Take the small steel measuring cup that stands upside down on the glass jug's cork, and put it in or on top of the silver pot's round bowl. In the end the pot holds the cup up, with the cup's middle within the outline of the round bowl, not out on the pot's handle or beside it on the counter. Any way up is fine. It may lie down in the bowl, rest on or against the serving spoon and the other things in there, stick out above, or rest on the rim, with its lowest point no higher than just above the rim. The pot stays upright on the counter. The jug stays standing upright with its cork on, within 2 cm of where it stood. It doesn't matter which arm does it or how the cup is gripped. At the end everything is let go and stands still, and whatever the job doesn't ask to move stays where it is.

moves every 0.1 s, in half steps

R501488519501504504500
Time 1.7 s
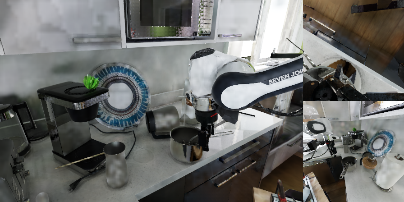C522 R556598390520597513452521415087e644504323

R505476538502506507500
R507460562501510511500
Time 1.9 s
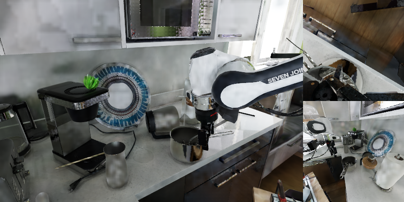C522 R556597392519597513450521416087e644504323

R508448581503510511500
R508442589503510513500
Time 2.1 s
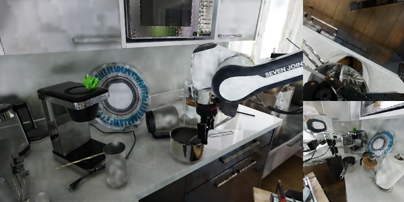C522 R557594397517598512446519418087e644504323

R509440591503508511500
R507442591503508511500
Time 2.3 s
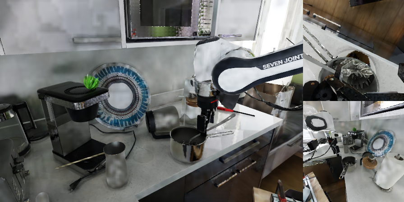C522 R558589403513598512443518420087e644504324

R507444593503506511500
R504448594504506509500
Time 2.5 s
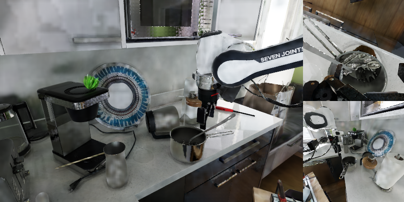C522 R559586409510599513440517421087e644504324

R504450596504506509500
R503454598504506509500
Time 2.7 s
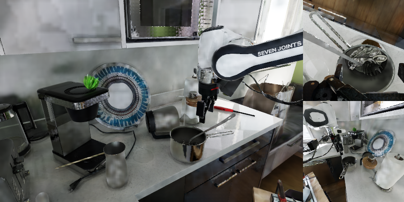C522 R559582415508599514438516423087e643504325

R503456600504508509500
R505458600501508511500
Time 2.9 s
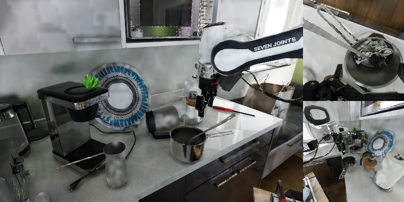C522 R560580420506599515436515425087e642504327

R505460600501508511500
R502462602501506511500
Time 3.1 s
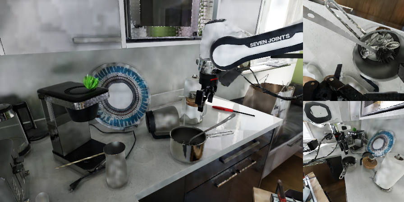C522 R561576428504599516433514427087e640503329

R501464601501506513500
R499468601501506513500
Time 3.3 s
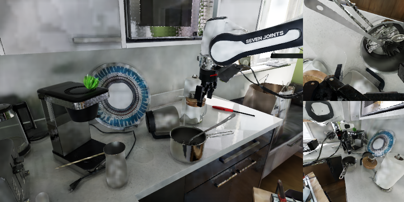C522 R562574435501599516431513429087e638503331

R499470601501508513500
R500472603501508513500
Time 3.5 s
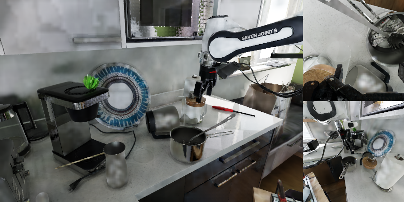C522 R562573440499599517429512430087e636503333

R500474603501508513500
R501478606501506513500
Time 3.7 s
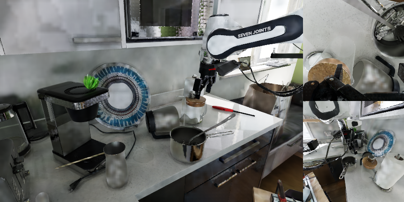C522 R563571448496598518426509433087e633503337

R501482608501506513500
R500484610501506513500
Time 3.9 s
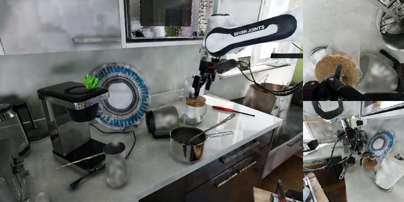C522 R564570453494598518425508434087e631503339

R501486608501506511500
R499490582502504509500
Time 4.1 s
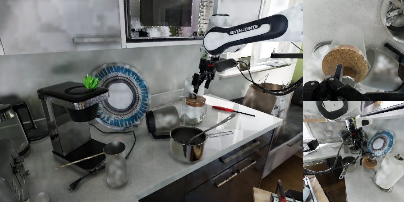C522 R565569461491598518423505437087e628503343

R499492576502504507500
R497492567502502507500
